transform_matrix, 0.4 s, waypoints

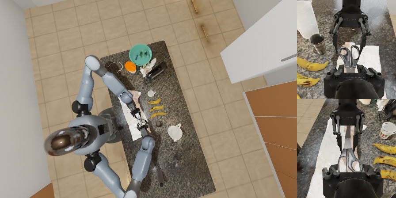R 383 -48 152, -8 54 -84, 99 15 0, 74. L 369 0 151, 10 -64 -76, -98 -18 3, 37. Camera 476 8 1329, 3 12 -99, 96 -29 0
right matrix: -0.124 0.989 -0.084 0.383 0.826 0.150 0.543 -0.048 0.549 -0.002 -0.836 0.152; gripper: 0.074
left matrix: 0.155 -0.983 0.099 0.369 -0.742 -0.182 -0.645 0.000 0.652 0.027 -0.758 0.151; gripper: 0.037

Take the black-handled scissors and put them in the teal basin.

right matrix: -0.124 0.989 -0.085 0.383 0.827 0.150 0.542 -0.048 0.549 -0.003 -0.836 0.152; gripper: 0.100
left matrix: 0.156 -0.983 0.097 0.369 -0.743 -0.182 -0.644 -0.001 0.651 0.028 -0.759 0.151; gripper: 0.000
